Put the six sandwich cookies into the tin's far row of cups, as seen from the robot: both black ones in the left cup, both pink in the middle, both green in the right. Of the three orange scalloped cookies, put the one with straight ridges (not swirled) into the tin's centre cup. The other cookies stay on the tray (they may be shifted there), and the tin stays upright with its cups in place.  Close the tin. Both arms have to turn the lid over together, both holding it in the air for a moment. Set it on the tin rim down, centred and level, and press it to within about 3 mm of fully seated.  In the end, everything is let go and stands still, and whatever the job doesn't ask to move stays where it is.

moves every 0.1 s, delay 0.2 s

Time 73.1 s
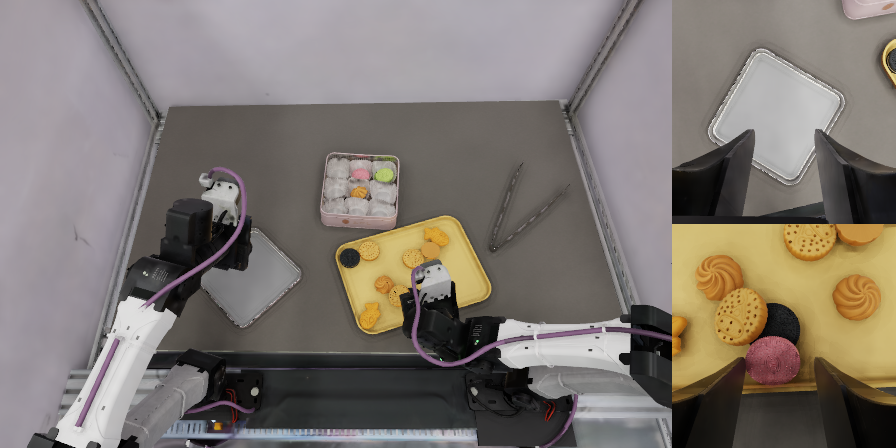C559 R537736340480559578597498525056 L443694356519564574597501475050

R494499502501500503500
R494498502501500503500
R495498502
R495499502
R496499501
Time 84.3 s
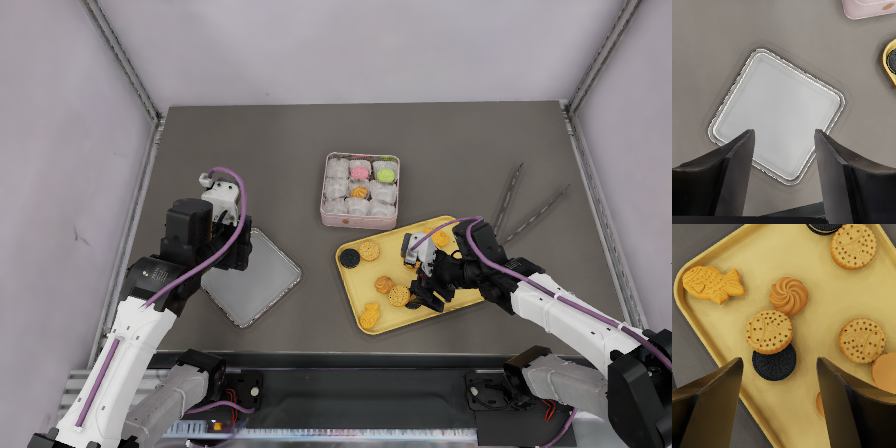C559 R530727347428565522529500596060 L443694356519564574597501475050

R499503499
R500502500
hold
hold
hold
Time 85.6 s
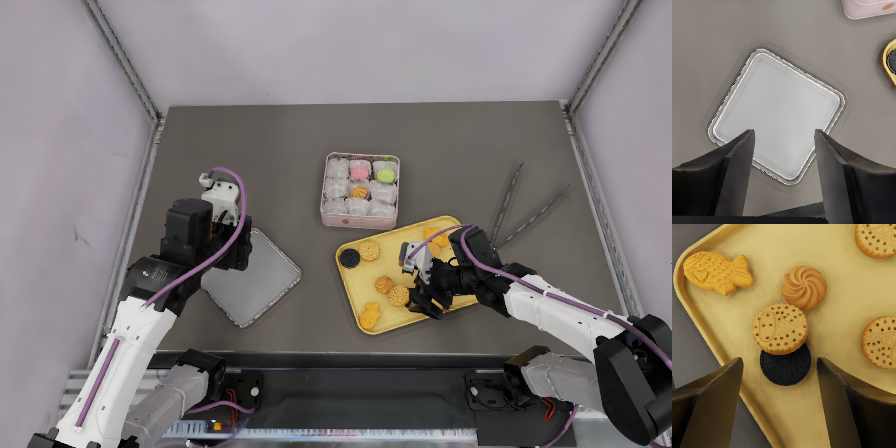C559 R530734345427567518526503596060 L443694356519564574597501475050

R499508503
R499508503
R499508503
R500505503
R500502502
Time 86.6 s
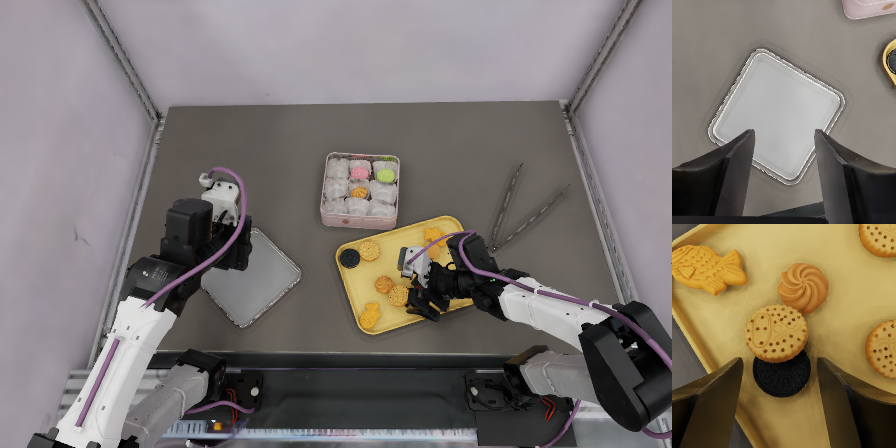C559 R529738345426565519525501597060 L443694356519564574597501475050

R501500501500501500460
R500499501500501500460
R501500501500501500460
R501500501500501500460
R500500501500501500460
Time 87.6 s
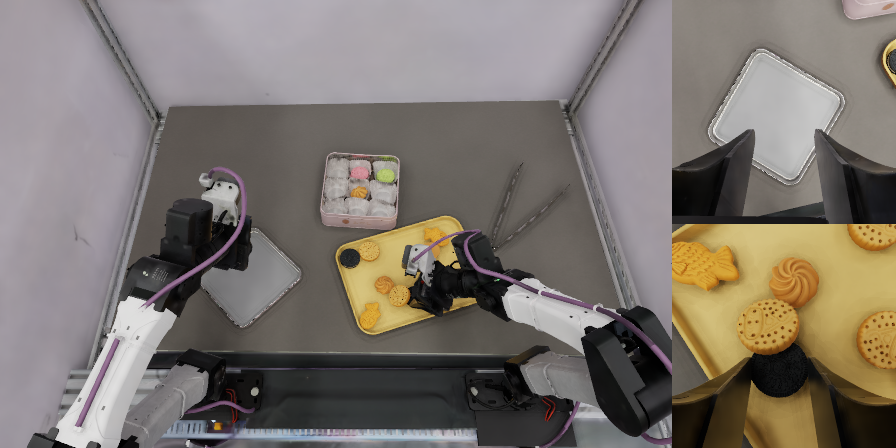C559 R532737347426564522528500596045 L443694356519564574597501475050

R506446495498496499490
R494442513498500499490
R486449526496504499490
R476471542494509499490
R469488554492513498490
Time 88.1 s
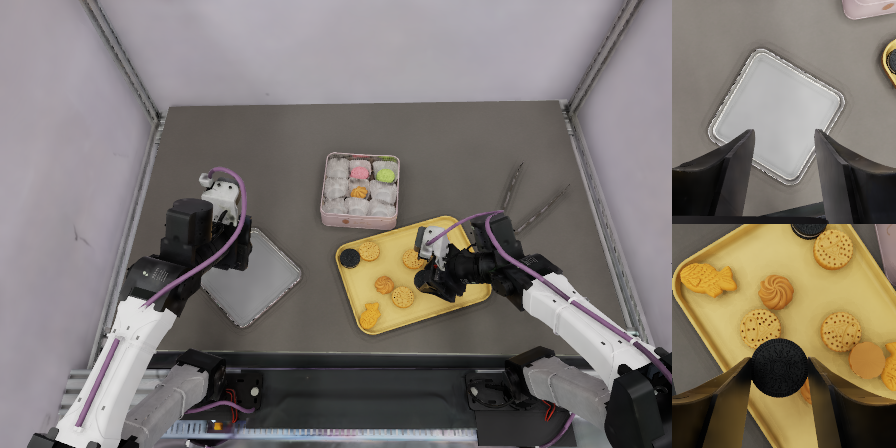C559 R534719351425562525529496596045 L443694356519564574597501475050

R465495564494517498490
R462490574499519499490
R461484580503520500490
R460481583504520501490
R460482582504521501490
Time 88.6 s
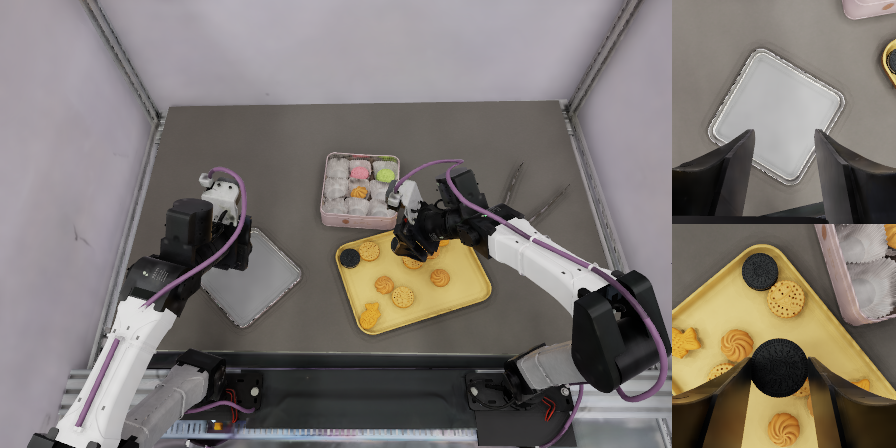C559 R522716370430566527539504592045 L443694356519564574597501475050

R461485581503521500490
R461487578502521500490
R462487577501520500490
R464492574500521500490
R466498571499521499490
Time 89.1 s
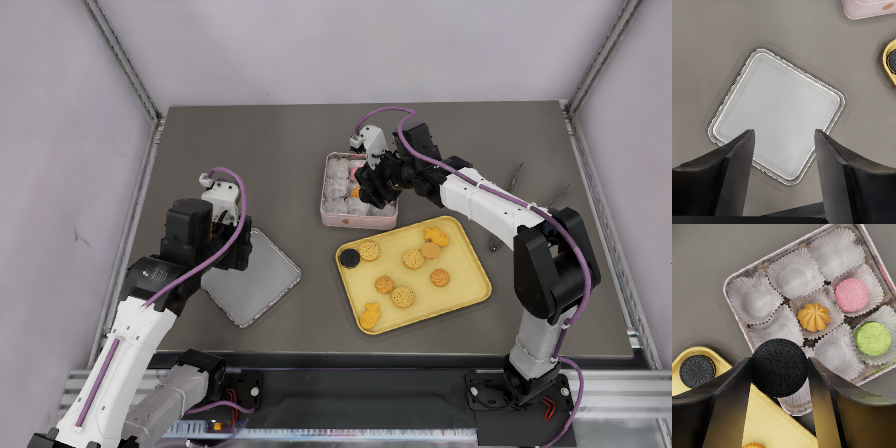C559 R506712401436564543556501583045 L443694356519564574597501475050

R471514559497518498490
R476528549497514497490
R486535530496510497490
R492533518496507497490
R496518508498505497490
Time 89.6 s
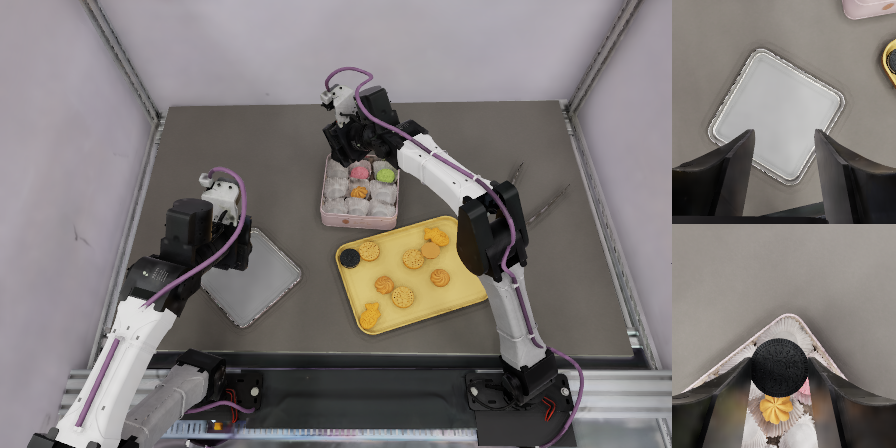C559 R492714428443562554569501572045 L443694356519564574597501475050

R497501506500504499490
R497492505502504500490
R498491504502504500490
R498494503501504499490
R498494503501504499490
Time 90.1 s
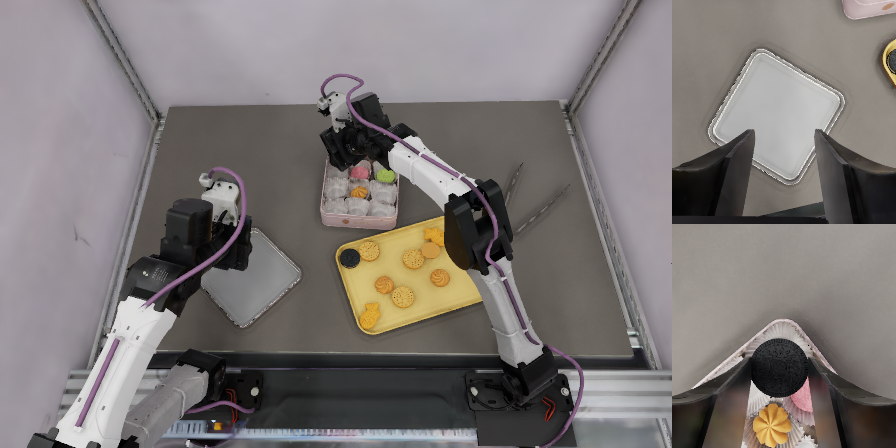C559 R491722430446565553571502571045 L443694356519564574597501475050

R498494503501503500490
R498500501
R500505499
R501506499
R500505499
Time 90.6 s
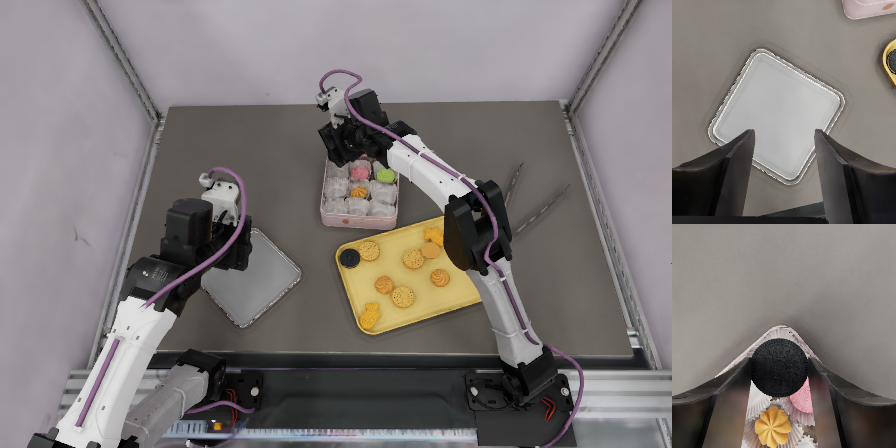C559 R491719431447564556573501568045 L443694356519564574597501475050

R500503499
R500502499
hold
hold
hold
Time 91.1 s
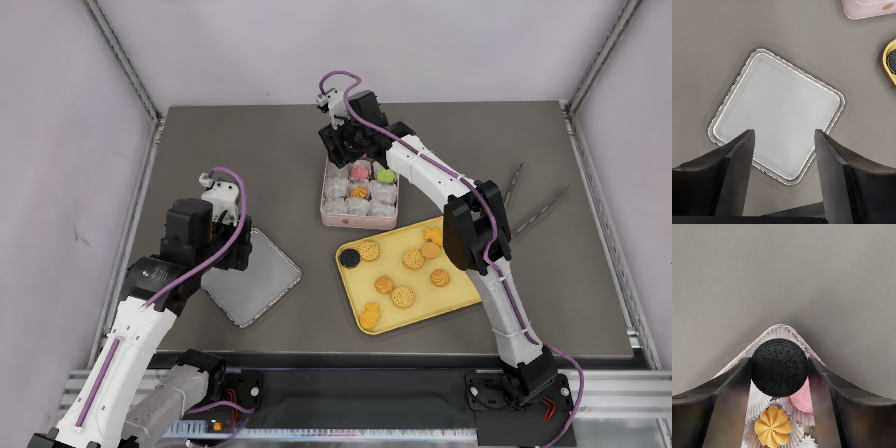C559 R491720431448564556573501568045 L443694356519564574597501475050

R499509499
R498515499
R498520499
R497518500
R497514502
R497511503
R497509504503500501490
R497509504
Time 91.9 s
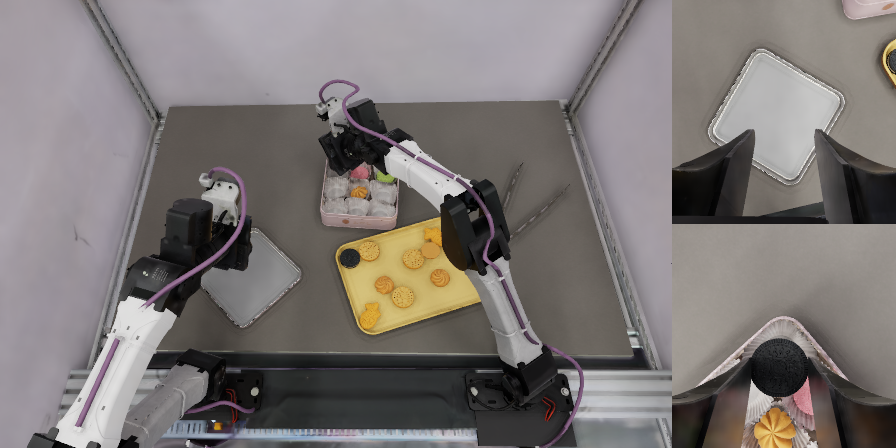C559 R491726430448566554573501568045 L443694356519564574597501475050

R497510503
R498510503
R499508503
R499504503
R500502503
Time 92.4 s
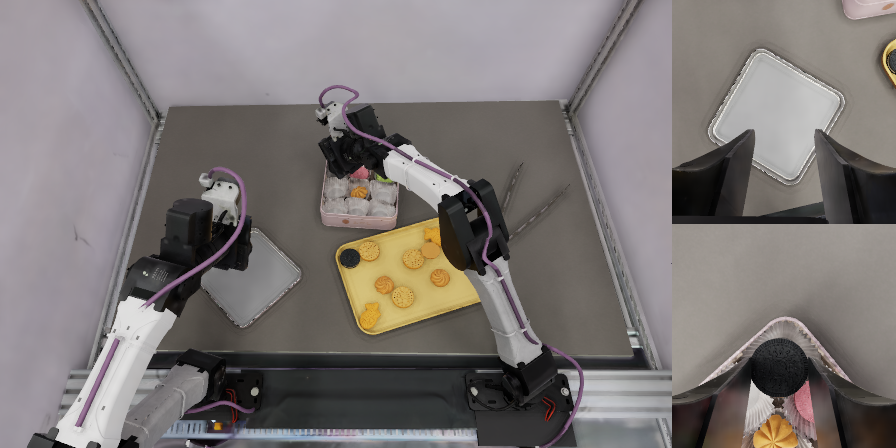C559 R490729430448566555573501568045 L443694356519564574597501475050

R500502503
R500501503
R500501503
R500501502
hold
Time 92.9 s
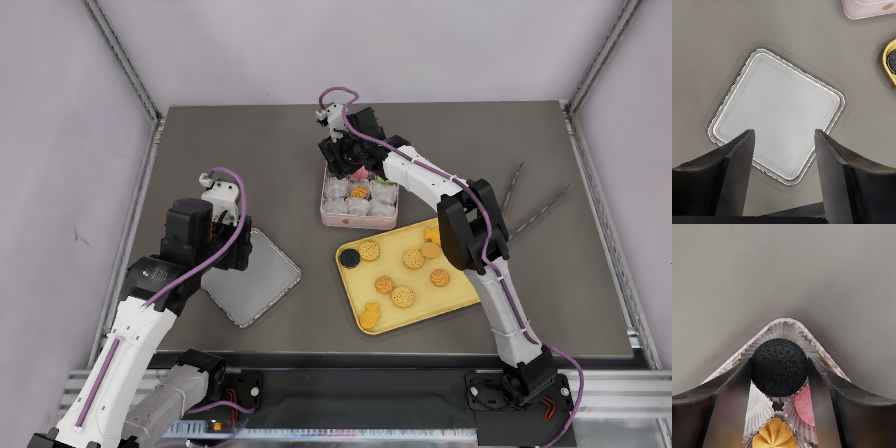C559 R490730430448565555573501568045 L443694356519564574597501475050

hold
R500498501
hold
hold
hold
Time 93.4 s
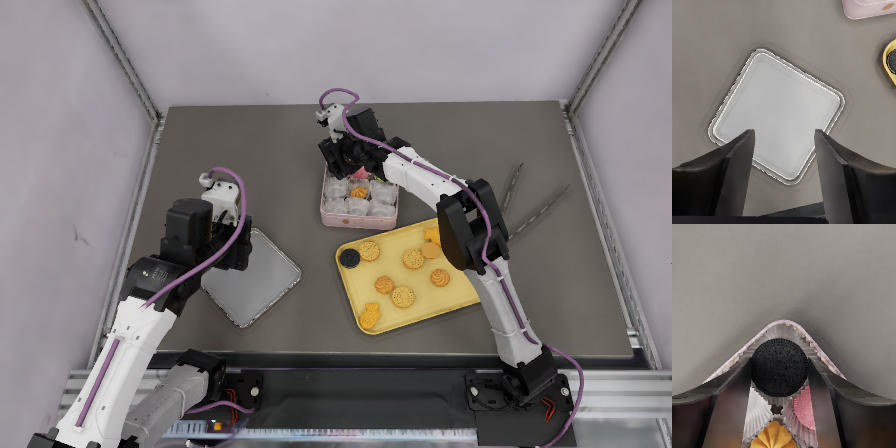C559 R490731431448565556573500568045 L443694356519564574597501475050

R500499500500499500514
R500499500500500500507
R500499500500500500507
hold
hold
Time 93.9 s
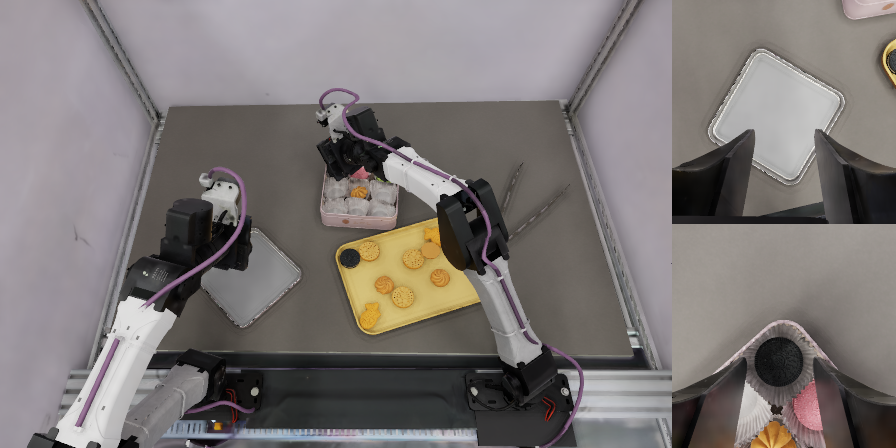C559 R490731431448565556573500568053 L443694356519564574597501475050

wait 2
R503489497
R506479494
R506460492
R506441491
R506436471500493499500
R506435453501487499500
R507452430500480497500
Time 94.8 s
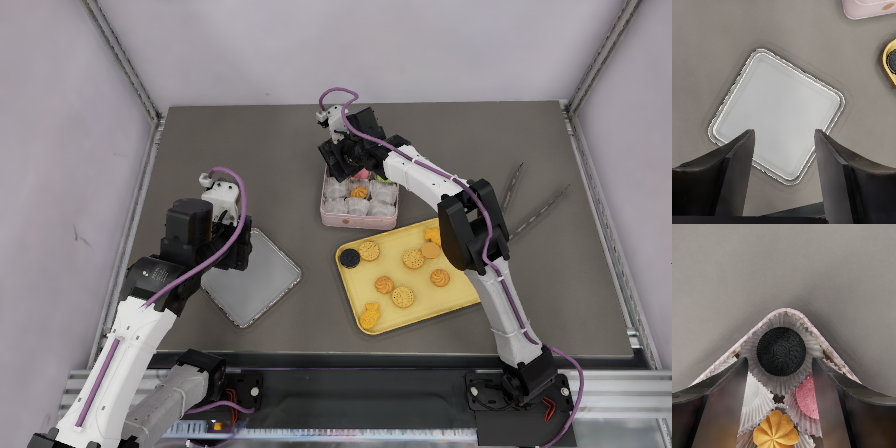C559 R492729429449568553573501568052 L443694356519564574597501475050

R504473417498475496500
R502492414497473495506
R502503414496473494506
R503505417497472495507
R503501419497472496500
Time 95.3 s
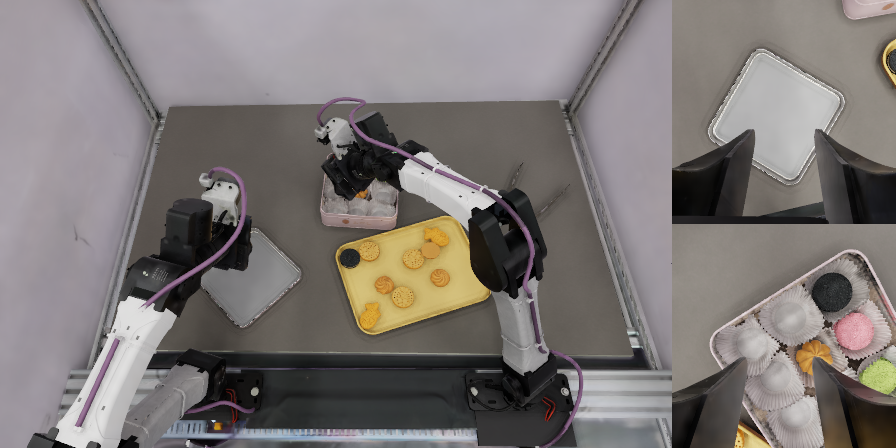C559 R495719404444573540558499582055 L443694356519564574597501475050

R503502427499477498500
R503507435499482500500
R502511451500488501500
R499509468501493503500
R496499486502496505500
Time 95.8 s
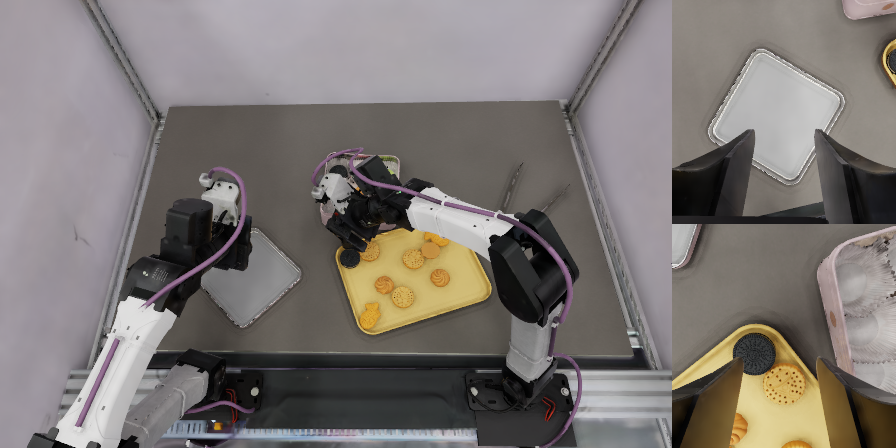C559 R498727375443579521535501594060 L443694356519564574597501475050

R495491495503497505500
R494485499503498506500
R495484499503498505500
R496485497502498504500
R497487496501498504500
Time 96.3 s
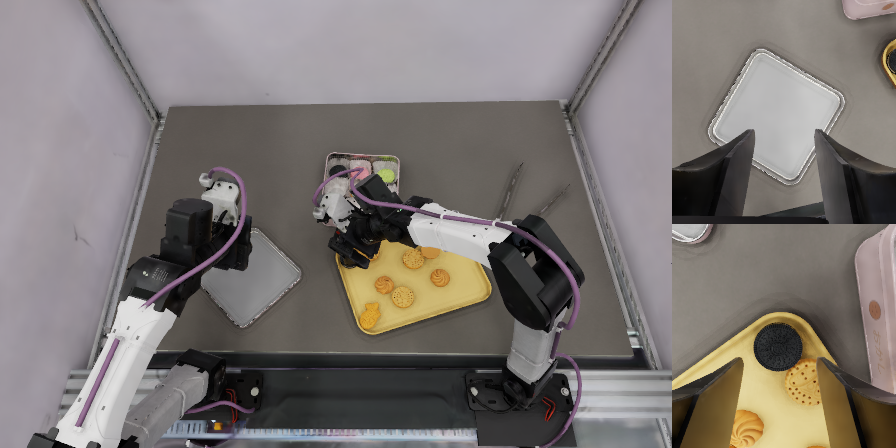C559 R498732370442579519531500595060 L443694356519564574597501475050

R498489496501498503500
R498494496
R499500497
R500503497
R500503498
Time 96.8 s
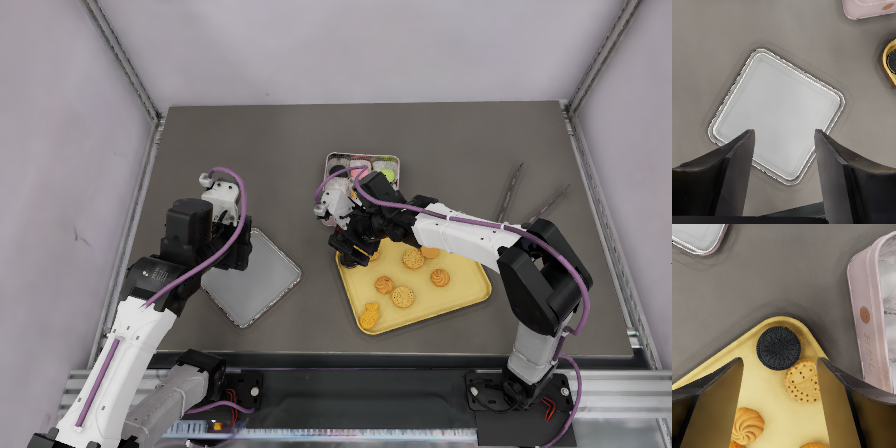C559 R497727370439577520531499595060 L443694356519564574597501475050

R501502499
R500501500
hold
R500509501500501500493
R499516502499502500493
R499515502499502500495
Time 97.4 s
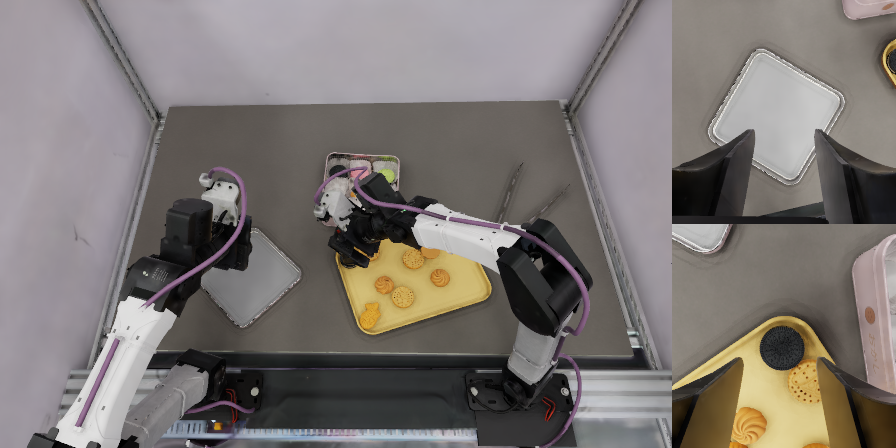C559 R497728369439577519530500595059 L443694356519564574597501475050

R498518502
R498521502
R500525501498502498500
R500525501498502498500
R500521501498502498500
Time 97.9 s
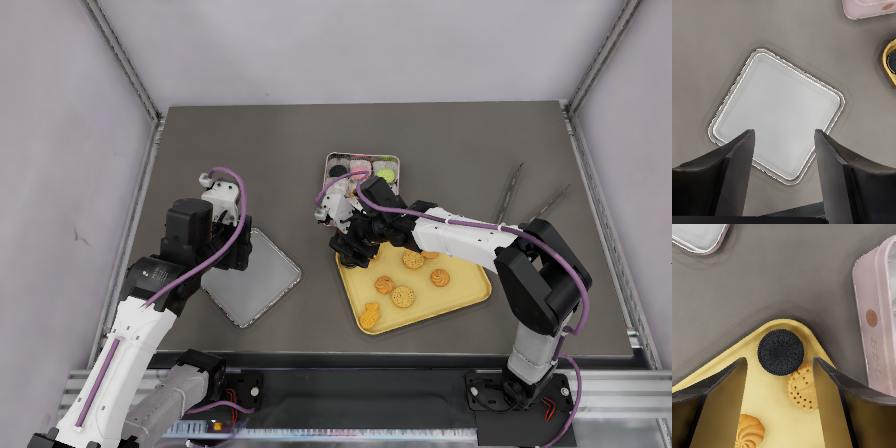C559 R497730370438576520530499595053 L443694356519564574597501475050

R500519502498502499500
R500519502498502499500
R501521501498502498500
R501521501498502498500
R501517501498502498500
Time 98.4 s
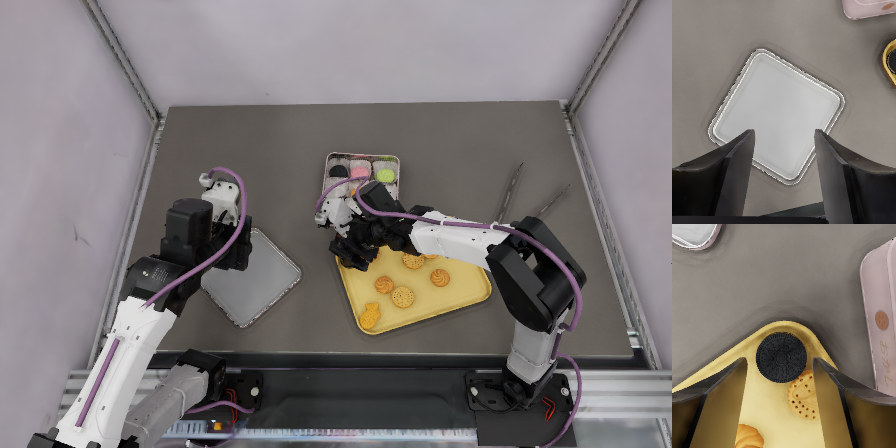C559 R496734370438576520530499596053 L443694356519564574597501475050

R501514501498502498500
R501512501498502498500
R502512501498502498500
R502513500498502498500
R502511500498502498500
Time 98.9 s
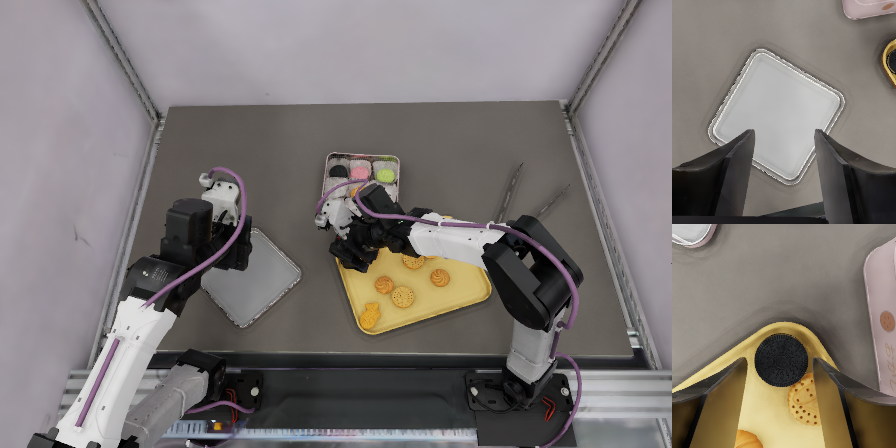C559 R496736370438576520530499596053 L443694356519564574597501475050

R502508500498502499500
R501503501
hold
hold
hold
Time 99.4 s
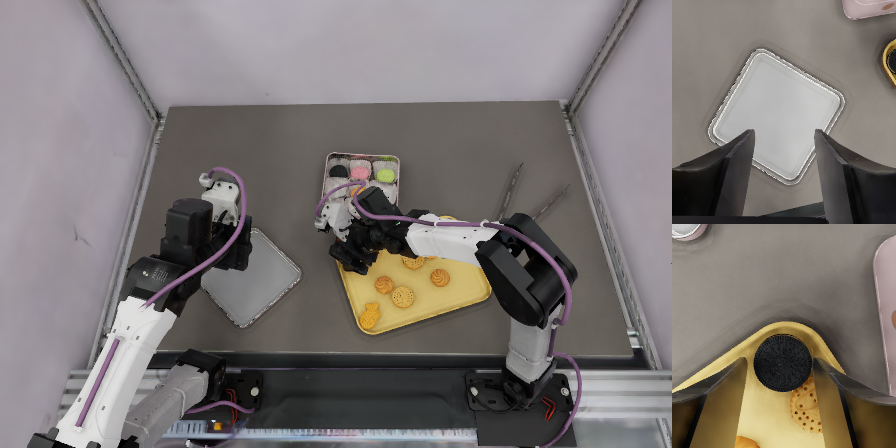C559 R496739369439577519530500595053 L443694356519564574597501475050

hold
hold
hold
hold
R501500501500500499460
R501500500500500499460
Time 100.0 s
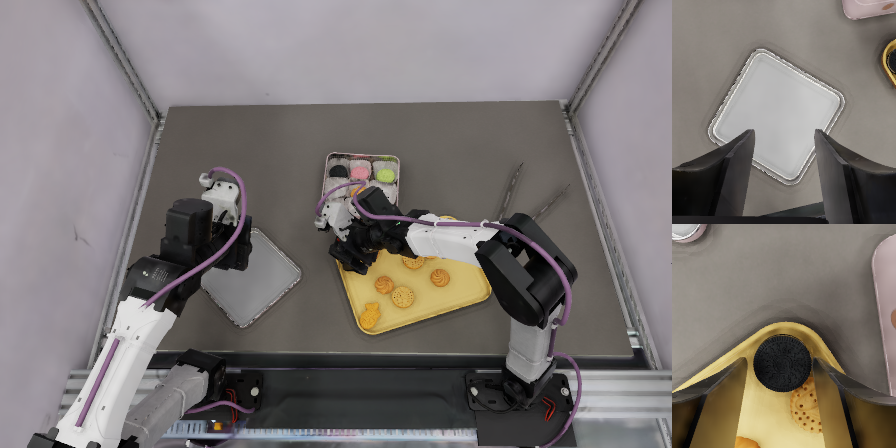C559 R496739369439577519531501595053 L443694356519564574597501475050

R501500500500500499460
R501500500500500499460
R501500500500500499460
R501488500
R501476500
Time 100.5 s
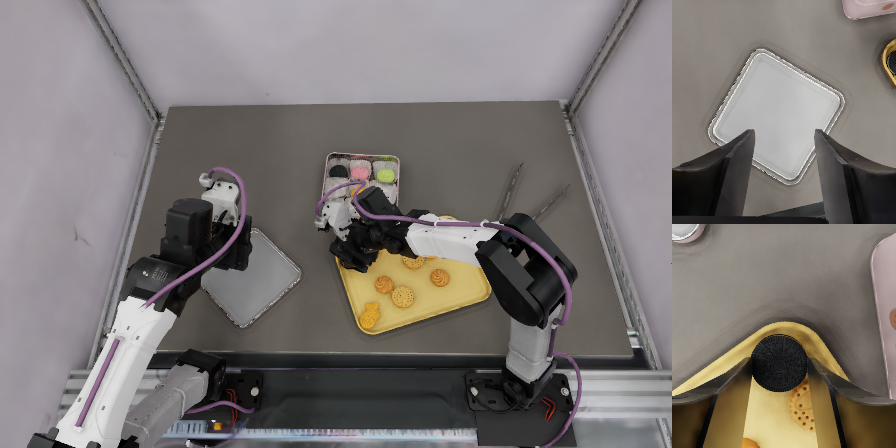C559 R496739370439577520531500595045 L443694356519564574597501475050

R501455502
R499434504
R496423524504505504490
R495422540505510507490
R497442558505516507490
R501464570503521507490
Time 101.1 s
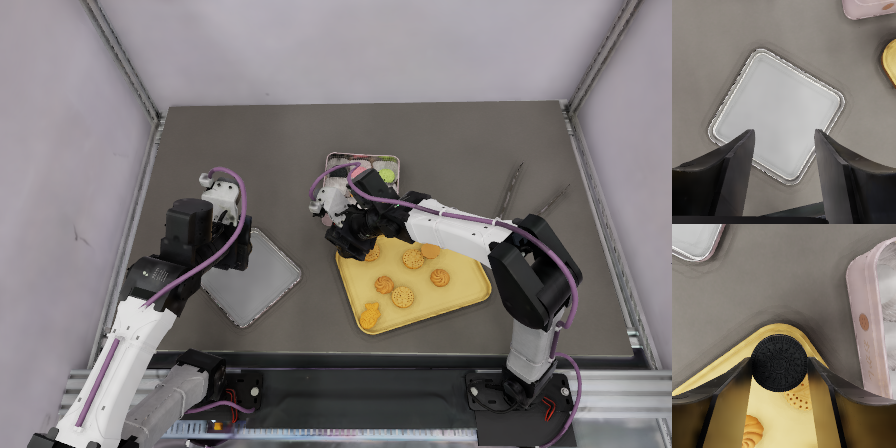C559 R495725373440577521533500595045 L443694356519564574597501475050

R500484577501524506490
R498494578500524506490
R496492580502525507490
R495485582504525509490
R496494574504520508490
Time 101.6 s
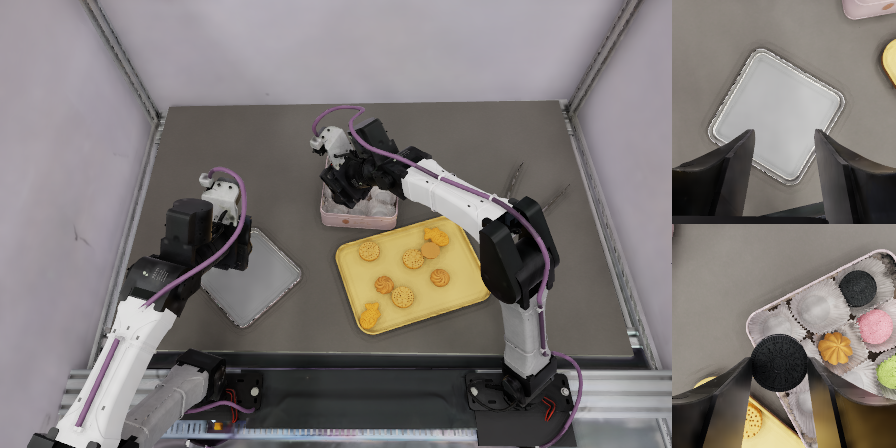C559 R493715402442571540556499583045 L443694356519564574597501475050

R497508565503515506490
R500519544501509503490
R500521529500505502490
R500508515501503502490
R498491511503502503490
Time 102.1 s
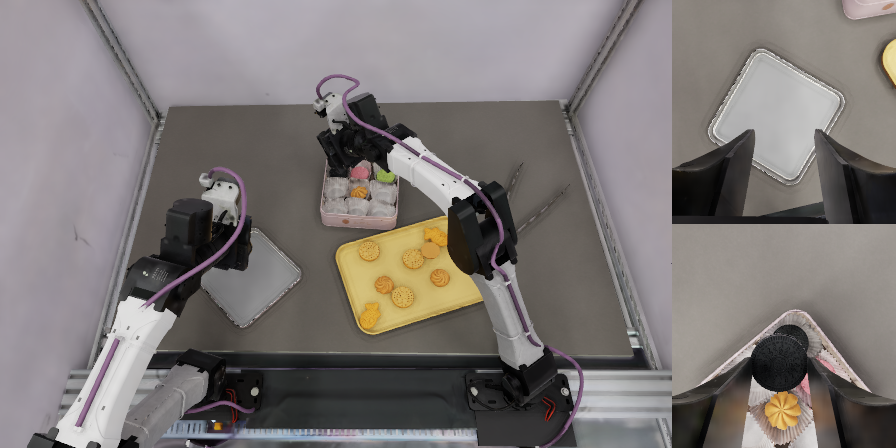C559 R491720426448567553571500570045 L443694356519564574597501475050

R497480510505501504490
R497478510505501504490
R497481509505501504490
R497481509505501504490
R498483508504501503490
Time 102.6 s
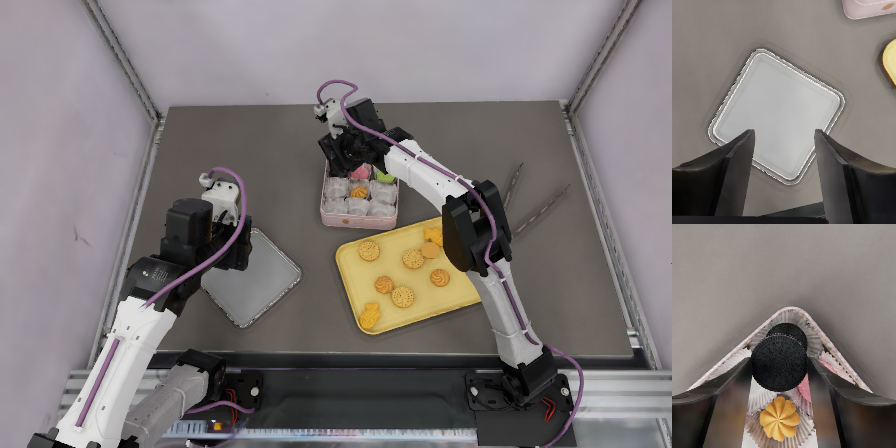C559 R491725427449568552572501569045 L443694356519564574597501475050

R499486507504501503490
R500489505503500502490
R501495502
R501497499
R500498498
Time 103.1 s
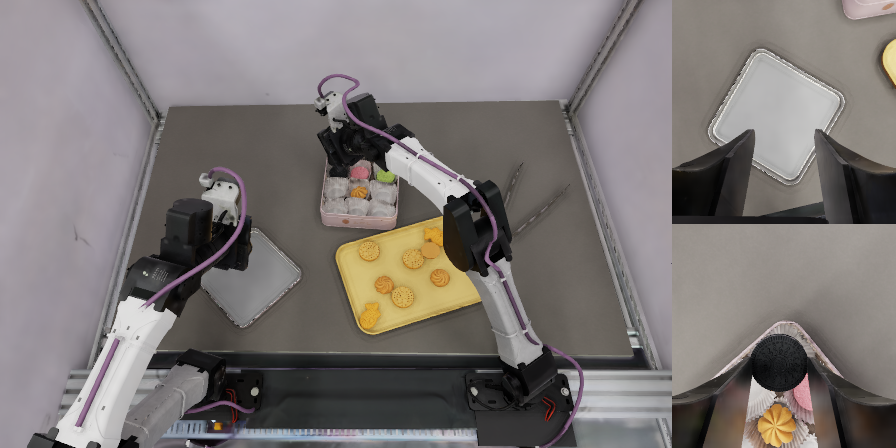C559 R491721430448565555573500569045 L443694356519564574597501475050

R499498498
R499498498
R499498498
R499498498
R499498498
R500499498
R500499498
R500499498
R500507499
R500513499
R500517500
R500514501
R499510503
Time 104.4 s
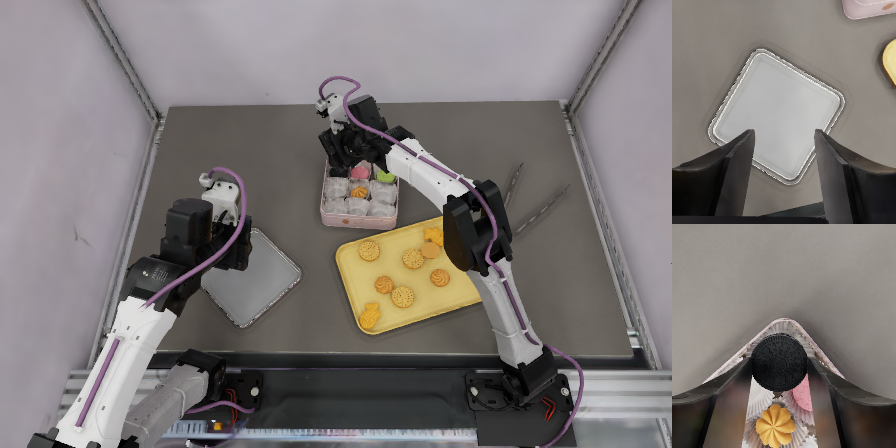C559 R491723430448566555573501568045 L443694356519564574597501475050

R499509503
R499510503
R499511503
R499512502
R499512502
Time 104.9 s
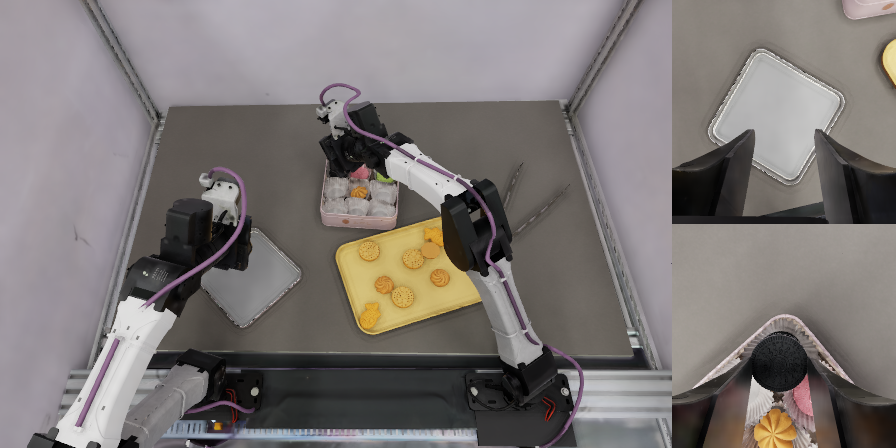C559 R491727430448565555573500568045 L443694356519564574597501475050

R500512501
R500510501
R500508502
R500508501
R500508501
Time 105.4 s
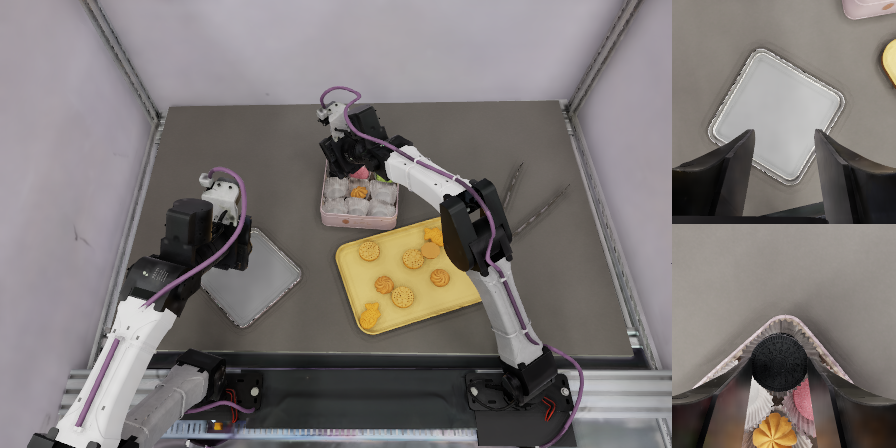C559 R491728430448564556573500568045 L443694356519564574597501475050

R500509501
R501509500
R501509500
R501509500
R501508500
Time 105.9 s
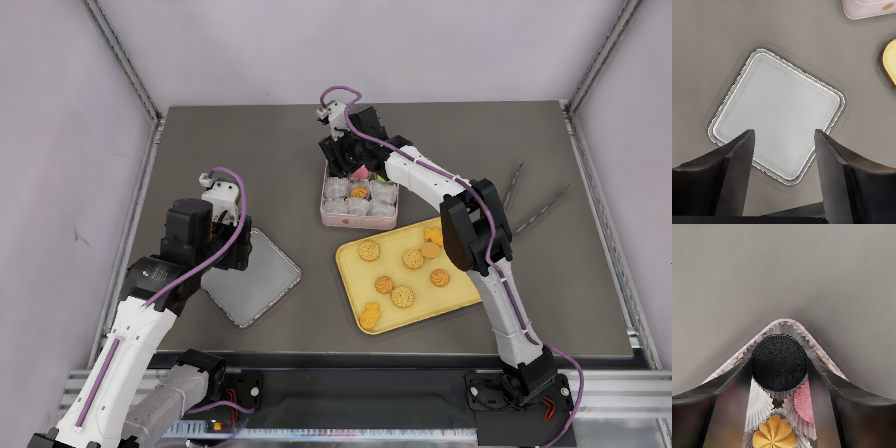C559 R490728430447563556573500569045 L443694356519564574597501475050

R501508500
R501508500
R500507500
R500505500
hold
R500498500
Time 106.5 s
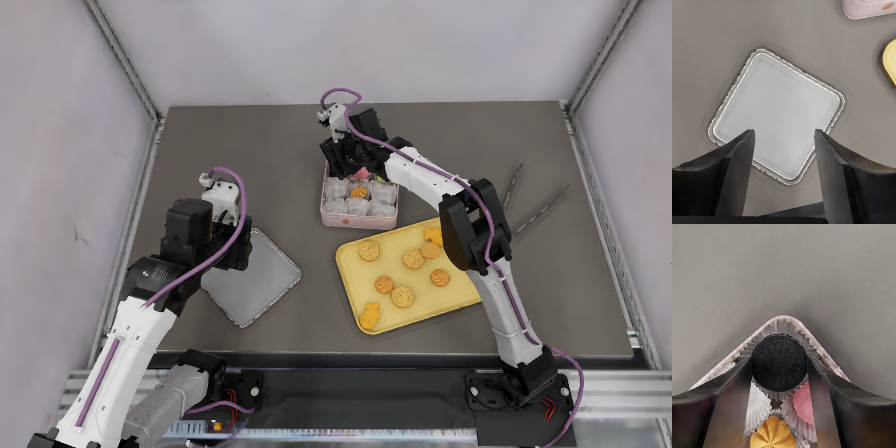C559 R491730430447564555573500569045 L443694356519564574597501475050

R500496500
R500497500
R500497500
R500497500
R500497500
R500497500
R500497500
R500497500
R500497500500501500514 L503496498502504501500
R500497500500501500508 L507492496505508502500
R502486497500501500507 L514485491510516503500
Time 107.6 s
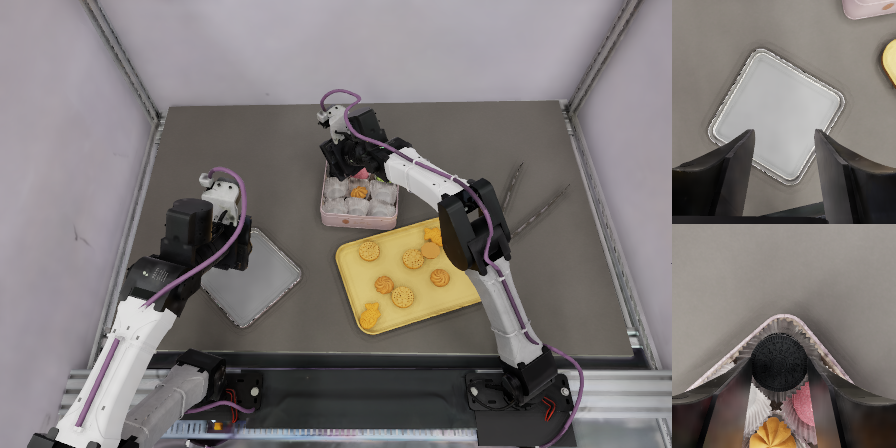C559 R491731430447565555573501569045 L443694356519564574597501475050

R505475494 L519478487514523504500
R503455491 L524473483518529505500
R501435490 L527472482520533506500
R484435474503501502494 L530473482521535507500
R470444457504501504494 L531472482522536507500
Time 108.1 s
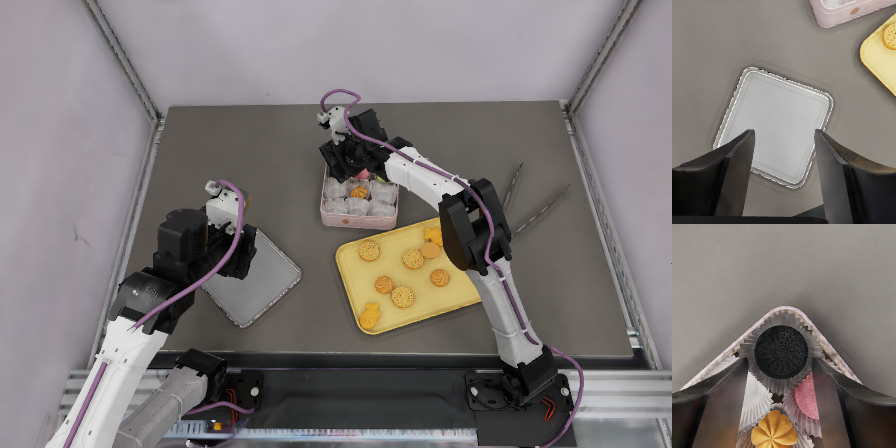C559 R492730429448567553573501569052 L448687352533554577590508456050

R458470436503501503490 L532473483522537508500
R448492427501500503494 L533471482523537507500
R447504432502502503491 L533467481524538507500
R452505440503505504494 L534463479526538506500
R456500446504507506490 L534459478527539505500
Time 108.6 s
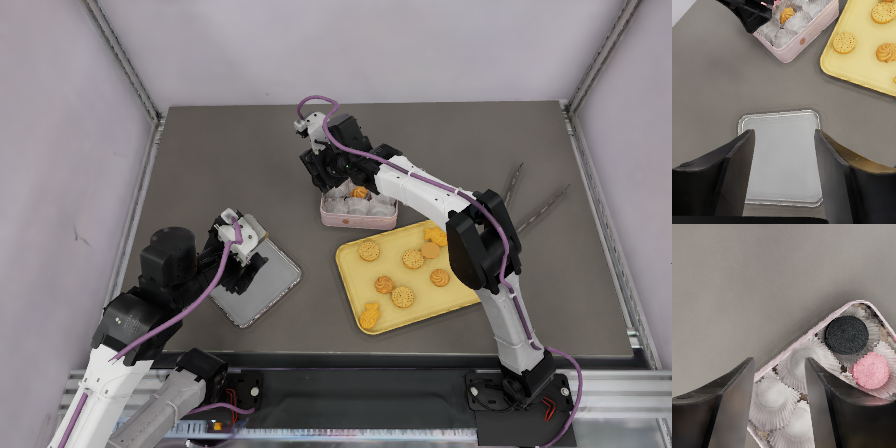C559 R479719409445566551568501573040 L458677346560540569564529428050

R456493447506508507494 L535456476528539504500
R459493453506508508494 L534456475528539504495
R463498458506508508500 L534458475527539504495
R474503472505508507500 L534461475526539505500
R483506485504508506500 L532465475525539505500
